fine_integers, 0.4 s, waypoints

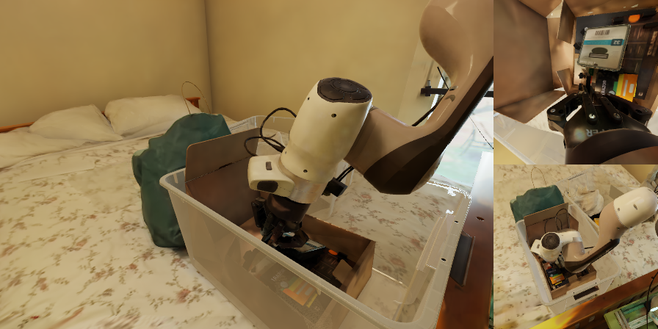R 436 490 74, 33 3 -94, -94 -10 -34, 10. Camera 168 783 441, 68 -60 -42, -66 -75 -1
43570,49010,7392,-21343,19195,-3351,1035

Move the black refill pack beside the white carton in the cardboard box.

43757,49302,7165,-21329,19196,-3308,0
